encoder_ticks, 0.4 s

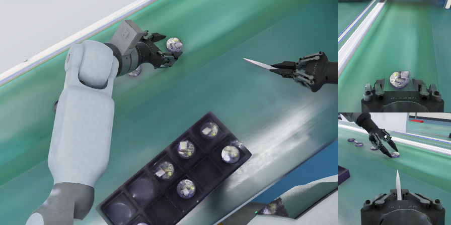R joints -101 56 51 112 21 -10 -39, 361 -282 48, 70 51 -50, 59 -81 0, 9. L joints 15 -74 24 -64 -12 25 50, 562 -120 12, 13 -73 -67, -98 -17 0, 62. Camera 136 163 967, 28 -18 -94, -54 -84 0
899,2681,2623,3320,2290,1938,1608,9,2214,1204,2322,1320,1913,2336,2615,62

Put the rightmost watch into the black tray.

899,2681,2623,3320,2290,1938,1608,0,2206,1207,2350,1328,1886,2326,2597,61
